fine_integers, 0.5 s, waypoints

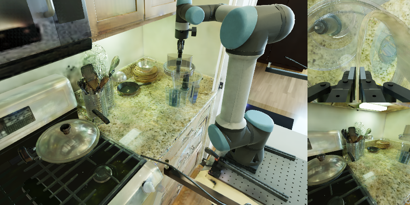R 520 -193 303, 0 0 -100, -48 88 0, 4. Camera -47 757 755, 51 -63 -59, -78 -63 0
52019,-19301,30303,7842,-30412,69,384

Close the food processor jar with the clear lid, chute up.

50872,-27693,30161,6274,-30742,-42,0
